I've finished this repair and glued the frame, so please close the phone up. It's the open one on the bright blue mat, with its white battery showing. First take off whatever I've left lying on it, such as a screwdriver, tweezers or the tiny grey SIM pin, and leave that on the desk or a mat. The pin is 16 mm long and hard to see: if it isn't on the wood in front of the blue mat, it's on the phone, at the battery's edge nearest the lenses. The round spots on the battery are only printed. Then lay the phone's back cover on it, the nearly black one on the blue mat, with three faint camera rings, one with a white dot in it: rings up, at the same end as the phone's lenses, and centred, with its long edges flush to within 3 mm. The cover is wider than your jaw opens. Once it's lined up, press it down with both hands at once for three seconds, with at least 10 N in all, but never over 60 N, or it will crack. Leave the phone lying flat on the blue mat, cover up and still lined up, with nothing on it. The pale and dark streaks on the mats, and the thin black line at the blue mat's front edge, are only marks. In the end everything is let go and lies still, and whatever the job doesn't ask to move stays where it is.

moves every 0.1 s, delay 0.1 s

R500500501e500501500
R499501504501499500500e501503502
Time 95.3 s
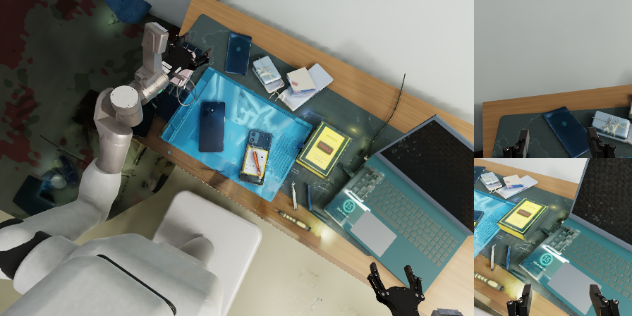C579 R591673221507555583600500492070e525668124 L479676364559528576580498439071e405700255

R497502508503497500500e502506504
R495503513504496500500e503509507
R494504517505495500500e504512509
R492503522506493500500e505515512
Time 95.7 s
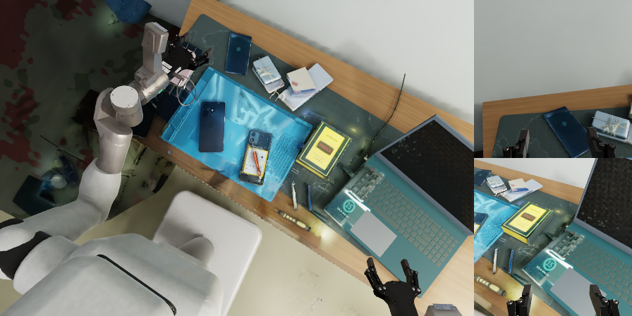C579 R589674225503552585600500496070e526670125 L479676364559528576580498439071e405700255

R490504526507492500500e506517514
R487502531509491499500e507518517
R483501535510490498500e507520519
R479500539510488498500e509521523
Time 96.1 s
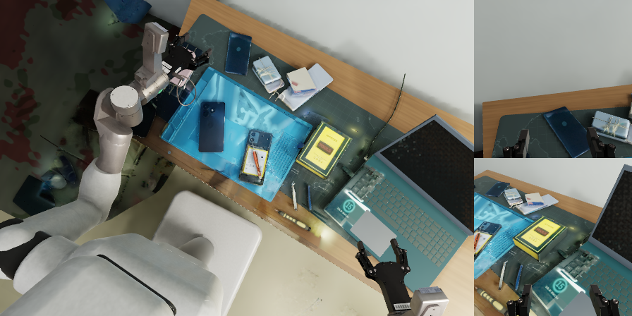C579 R583676238492542591599498510070e529678133 L479676364559528576580498439071e405700255

R476498542511487498500e511521526
R472495545512486497500e513520528
R467493548512484495500e514519531
R462490549512482494500e516519535
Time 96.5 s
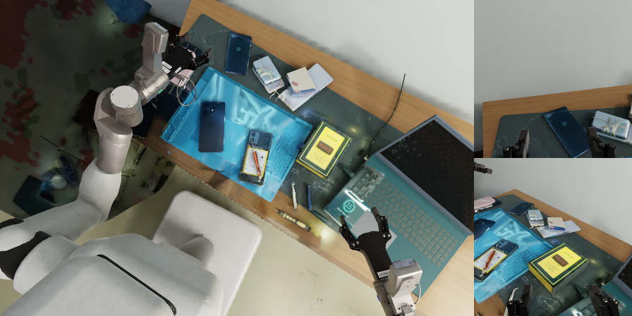C579 R572675256475528593595489529070e534685143 L479676364559528576580498439071e405700255

R457486549513481493500e516517537
R452483548514481492500e517514539
R447482546513480490500e517511540
R442481542513478489500e519509543
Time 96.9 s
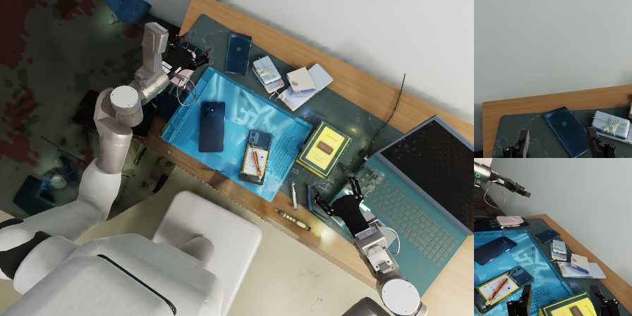C579 R555671273455518588584473548070e539691156 L479676364559528576580498439071e405700255

R438480538514477487500e519505544
R435481534515477486500e519502545
R433483528514477484500e519498545
R432487522514477482500e520494545
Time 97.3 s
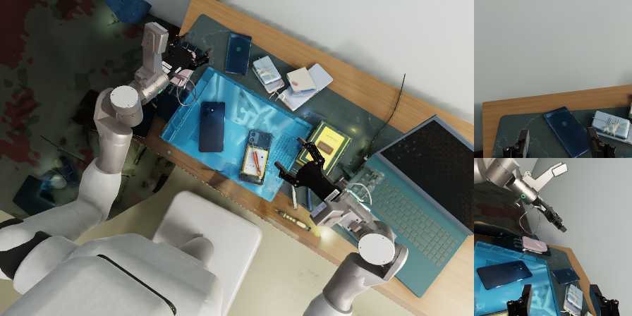C579 R530664288432513572557448563070e547692174 L479676364559528576580498439071e405700255

R433490515514476481500e519490545
R436496509513476480500e519486544
R440502505514477479500e519482543
R444509500513477477500e518479541
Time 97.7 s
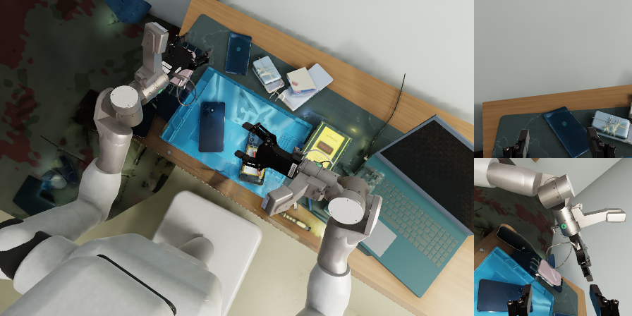C579 R503662293416523549517424563070e555688191 L479676364559528576580498439071e405700255

R452516497512478476500e517475540
R461521495512478475500e517472537
R470527493511479474500e516470535
R480530492510480474500e514468531
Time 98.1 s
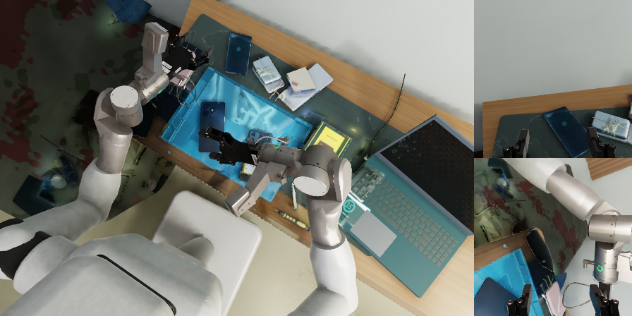C579 R484670291416546528470417547070e561678206 L479676364559528576580498439071e405700255

R490534493509480474500e513467528
R500536495508482474500e512466526
R509535496507483474500e510465522
R518534497507484475500e509465519
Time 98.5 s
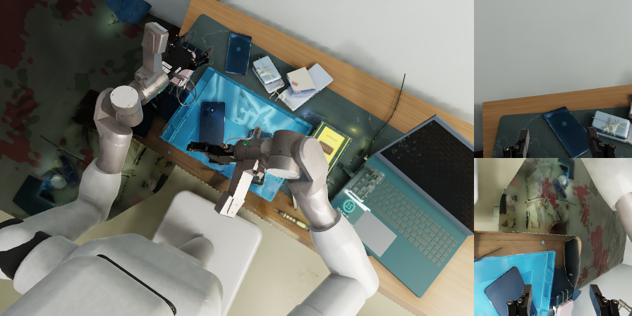C579 R480685288432572513431431523070e566666217 L479676364559528576580498439071e405700255

R525531500506485475500e508466516
R532528501504487476500e507466514
R536524503504488477500e506468511
R539521503503490479500e505470508
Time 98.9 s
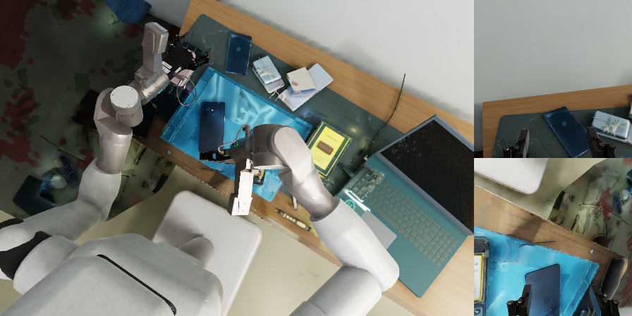C579 R491698287458591508409458501070e569652224 L479676364559528576580498439071e405700255

R539517503503491481500e504472506
R540513504502492482500e503474505
R538509504501494484500e502476504
R535505504501495486500e502479503
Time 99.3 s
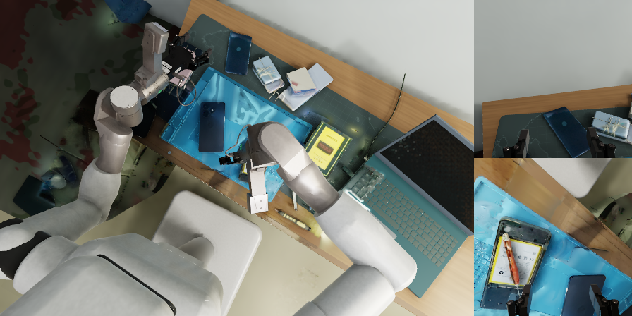C579 R508705288486599507402487486070e571641226 L479676364559528576580498439071e405700255

R530503503501495488500e501483502
R525502503501497490500e501487502
R519501502500498493500e500490501
R512500502500499496500e500494501
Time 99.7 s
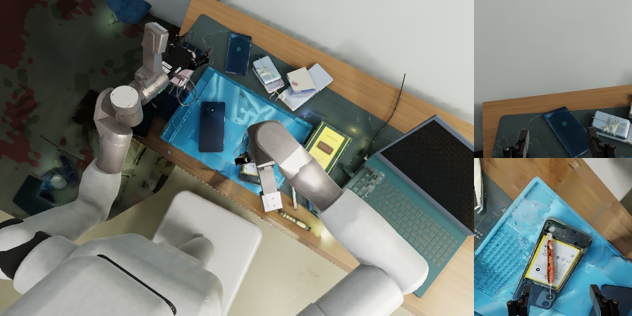C579 R517707289498600507402499481070e571636227 L479676364559528576580498439071e405700255

R506499502e500497500
R502500501
hold
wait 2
R501506500498500500473
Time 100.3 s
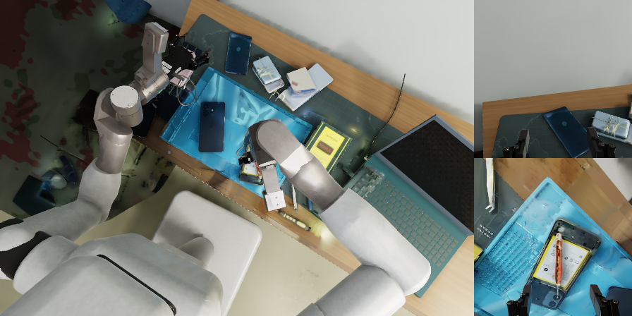C579 R519706289500600507402502481070e571635227 L479676364559528576580498439071e405700255

R500512499496499500473
R499513498495499500484
R498514498496500501487e495490507
R499515499498500501489e496489506
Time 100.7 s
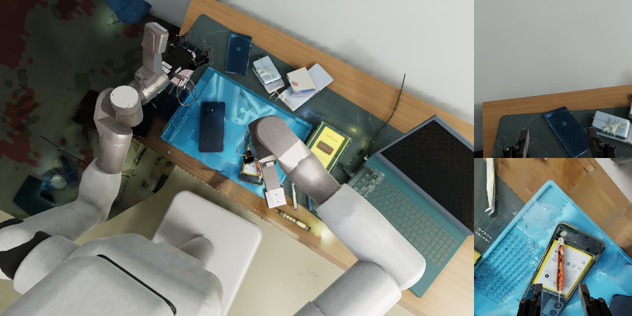C579 R519711289500600502402500480042e570635229 L479676364559528576580498439071e405700255

R503511501499500499493
R501511500
R499512499
R498513498e497493504
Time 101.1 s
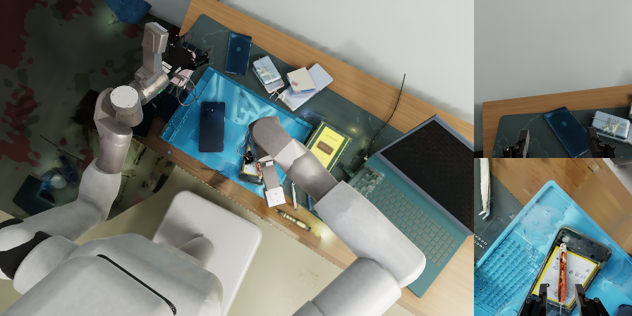C579 R520716289501600501402501480033e569633230 L479676364559528576580498439071e405700255

R498509500e496486506
R502505501
R501505501
R499505500
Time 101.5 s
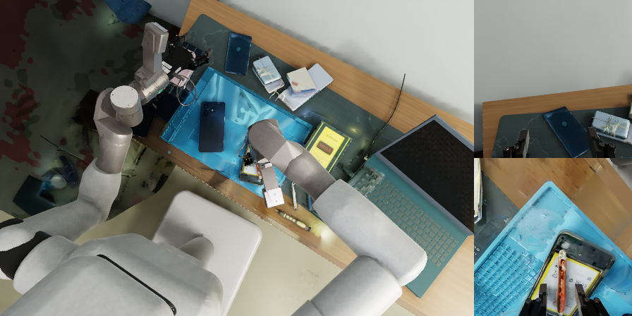C579 R520719289501600501402501480033e568631232 L479676364559528576580498439071e405700255

R498505499e497492504
R498503500e496488505
hold
R501500500499500500466
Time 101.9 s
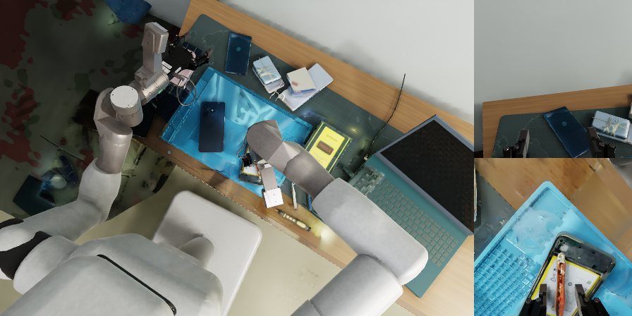C579 R519721289500600500402500480033e568629232 L479676364559528576580498439071e405700255

R500500500499500500466
R499500500500500500480
R499500500500500500489
R500500500500500500489
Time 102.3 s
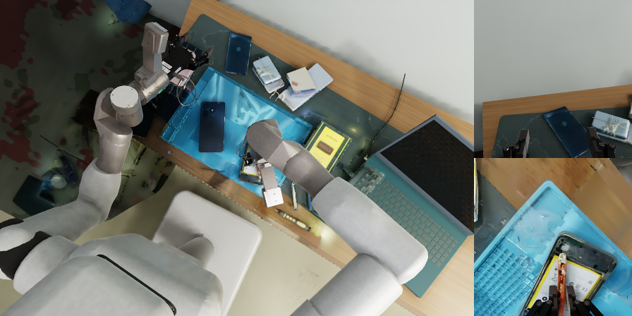C579 R519721289500600500402500480011e567629233 L479676364559528576580498439071e405700255

R500500500500500500489
R500496500
R500493500
R500489500
R501486500e498481501
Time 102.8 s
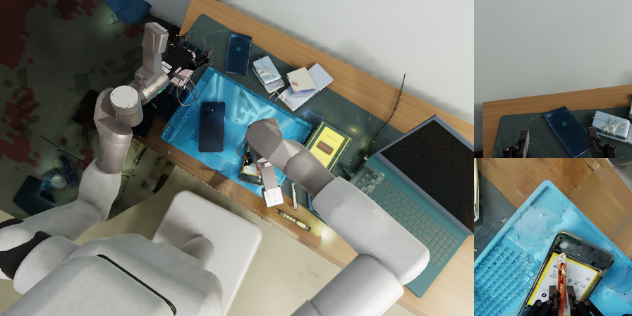C579 R519718289500600500402500480011e567626233 L479676364559528576580498439071e405700255

R501485500e498478500
R501487501
R500494501
hold
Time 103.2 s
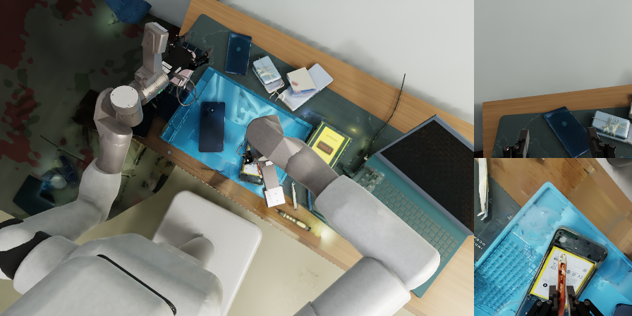C579 R519714289500600500402500480011e567621232 L479676364559528576580498439071e405700255

hold
hold
R505500503
R509499507
R511499510
